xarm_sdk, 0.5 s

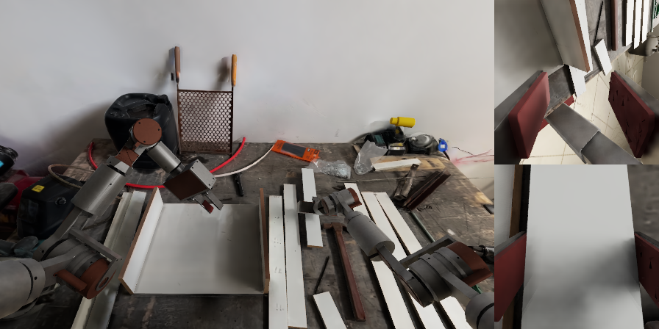R 740 -293 45, 58 -7 -81, -13 -99 0, 61. L 533 106 321, -20 -62 -76, -24 -72 65, 40. Base. Camera 57 -1 911, 76 1 -65, 1 -100 0
right.set_servo_cartesian([739.5, -293.2, 44.8, -179.9, -35.6, -7.4])
right.set_gripper_position(619)
left.set_servo_cartesian([532.6, 106.1, 321.3, 139.6, -0.2, -18.5])
left.set_gripper_position(405)
base.move(0.0, 0.0, 0.0)

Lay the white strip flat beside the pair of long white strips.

right.set_servo_cartesian([734.4, -293.6, 16.9, -180.5, -35.4, -7.6])
right.set_gripper_position(208)
left.set_servo_cartesian([532.4, 106.1, 321.3, 139.5, -0.1, -18.6])
left.set_gripper_position(393)
base.move(-0.1, -0.1, 0.0)
